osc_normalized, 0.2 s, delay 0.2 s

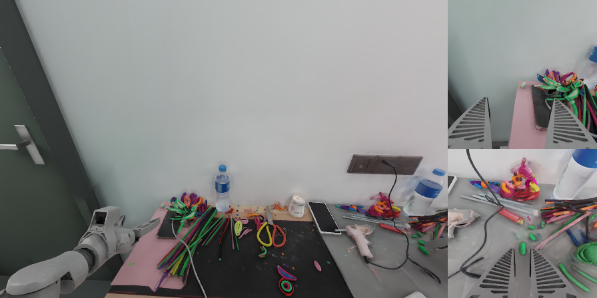R 422 -670 68, 42 2 -91, 5 -100 0, 30. L 500 320 96, 88 -8 -47, -9 -100 0, 119. Base. Camera 42 27 615, 89 0 -46, 0 -100 0

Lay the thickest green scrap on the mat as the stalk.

[0.012, 0.003, -0.066, -0.002, 0.013, 0.013, 0.60, 0.000, 0.000, 0.000, 0.000, 0.000, 0.000, -0.97, 0.000, 0.000, 0.000]
